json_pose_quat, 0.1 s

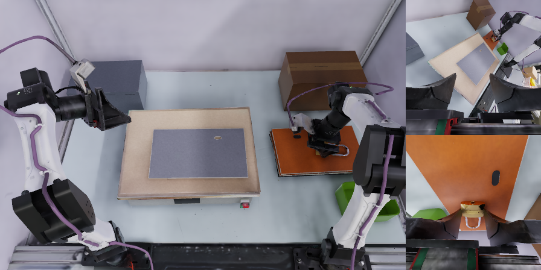R 353 -328 61, -1 22 -98, 100 -8 -3, 57. L 298 283 301, 51 -78 -36, -62 -62 48, 86. Camera -169 34 937, 54 3 -84, 4 -100 -2
{"right": {"position": [0.353, -0.328, 0.061], "rotation": [0.085, -0.730, -0.674, -0.071], "gripper": 0.057}, "left": {"position": [0.298, 0.283, 0.301], "rotation": [0.393, 0.803, -0.186, 0.408], "gripper": 0.086}}

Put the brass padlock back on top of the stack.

{"right": {"position": [0.360, -0.331, 0.059], "rotation": [0.072, -0.736, -0.669, -0.076], "gripper": 0.016}, "left": {"rotation": [0.393, 0.802, -0.187, 0.409]}}
